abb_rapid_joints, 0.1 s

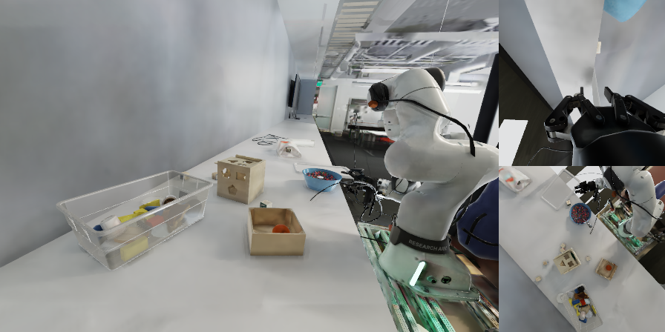R joints -76 42 -28 -131 114 77 -72, 120 -551 4, 89 -46 0, 0 0 100, 54. Camera 328 621 358, 25 -93 -29, -96 -28 6
MoveAbsJ [-75.6,42.3,-28.1,-130.6,114.3,76.5,-72.1], vmax, fine, tool0;
g_MoveTo 54.4;

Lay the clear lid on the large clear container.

MoveAbsJ [-75.6,42.2,-28.0,-130.3,115.6,77.2,-71.2], vmax, fine, tool0;
g_MoveTo 54.6;
